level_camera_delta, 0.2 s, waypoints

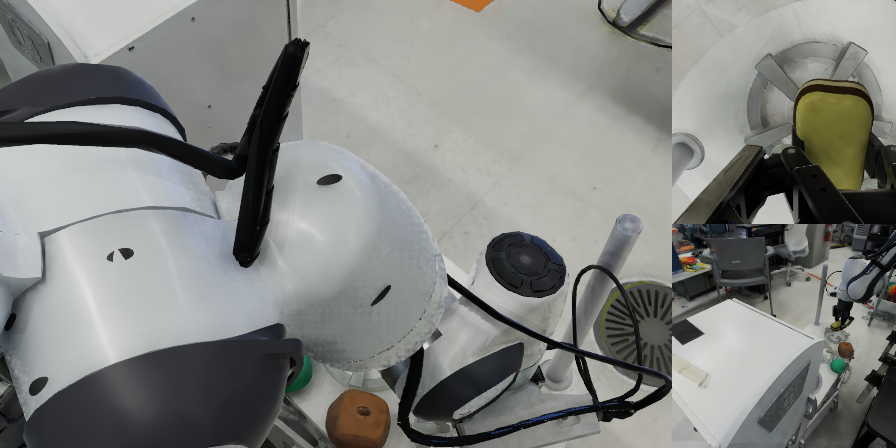R 160 939 344, 0 100 -1, -97 0 -25, 41. Camera 1017, 0 84 54, 100 0 0

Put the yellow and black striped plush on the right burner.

R497518498501507501460
